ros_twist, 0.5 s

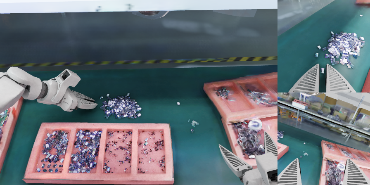R 360 -258 164, 93 0 -37, 12 -94 31, 119. L 637 228 21, 37 -52 -77, -82 -58 0, 17. Camera 10 46 796, 66 -1 -75, -3 -100 -1

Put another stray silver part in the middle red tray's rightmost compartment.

right_twist: {linear: {x: 0.000, y: 0.000, z: 0.000}, angular: {x: 0.00, y: 0.00, z: 0.00}}
right_gripper: {position: 0.119}
left_twist: {linear: {x: -0.001, y: 0.000, z: -0.004}, angular: {x: -0.01, y: 0.00, z: -0.01}}
left_gripper: {position: 0.000}
